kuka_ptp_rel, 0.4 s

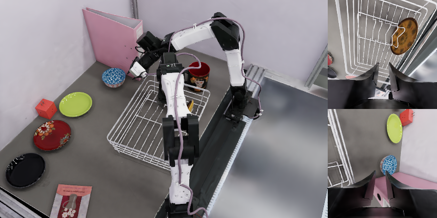R joints 15 108 76 -13 -28 -78, 478 -129 124, 47 62 -63, 79 2 61, 32. L joints -56 101 96 -62 1 13, 220 -7 189, 19 -34 -92, -93 -37 -6, 31. Camera -107 614 1031, 31 -55 -78, -87 -49 0

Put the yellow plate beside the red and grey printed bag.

R: PTP_REL {A1 -3.15, A2 -9.85, A3 -5.51, A4 -3.49, A5 2.59, A6 10.42}
R: GRIP(31.7)
L: PTP_REL {A1 -4.84, A2 3.45, A3 3.25, A4 0.42, A5 6.11, A6 1.74}
L: GRIP(31.9)
